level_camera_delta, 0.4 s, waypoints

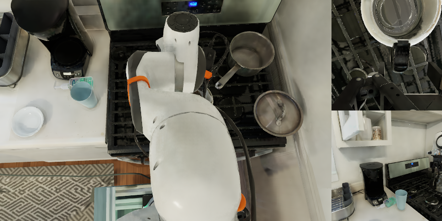R 36 733 338, 0 100 0, -29 0 -96, 65. Camera 971, 0 95 32, 100 0 0

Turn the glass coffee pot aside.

R504539504500505501501
